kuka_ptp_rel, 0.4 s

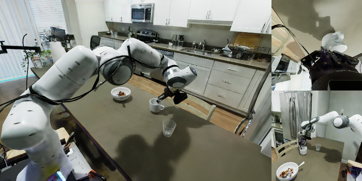R joints -18 49 7 -72 28 108 -113, 711 -37 74, -5 54 -84, -100 1 6, 9. Camera 6 -500 617, 62 62 -49, 72 -70 2

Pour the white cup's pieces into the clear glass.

PTP_REL {A1 2.05, A2 -11.57, A3 -4.36, A4 -10.04, A5 -8.80, A6 3.44, A7 7.04}
GRIP(0.0)
